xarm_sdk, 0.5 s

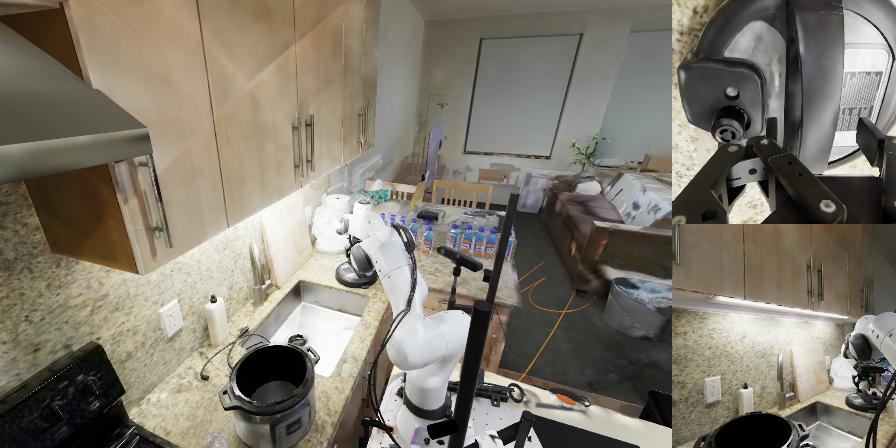R 433 -693 253, 11 -13 -99, 75 66 0, 60. Camera -11 709 1081, 34 -86 -39, -93 -37 0
arm.set_servo_cartesian([433.3, -692.9, 253.4, -179.8, 9.7, 131.4])
arm.set_gripper_position(602)

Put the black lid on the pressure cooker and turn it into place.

arm.set_servo_cartesian([436.4, -695.8, 239.6, -180.0, 10.0, 131.4])
arm.set_gripper_position(598)
